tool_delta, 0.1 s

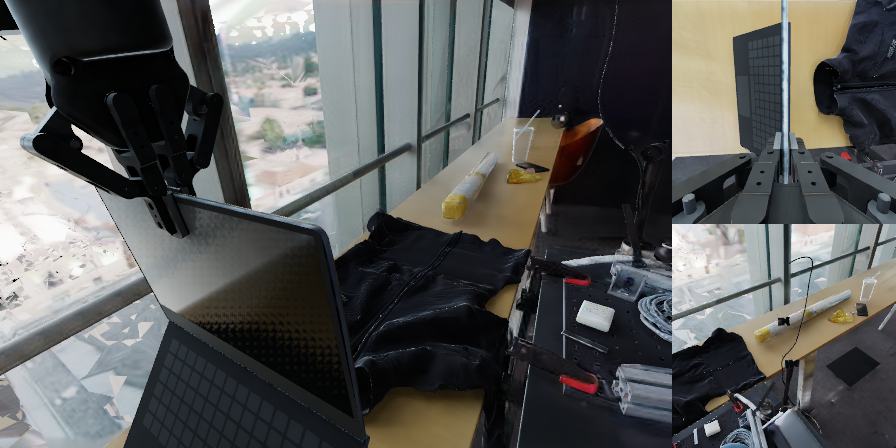R -132 84 237, 5 100 8, 58 -10 81, 5. Camera 474, -3 41 91, 100 8 0

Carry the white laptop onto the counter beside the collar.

R499450516501500499495
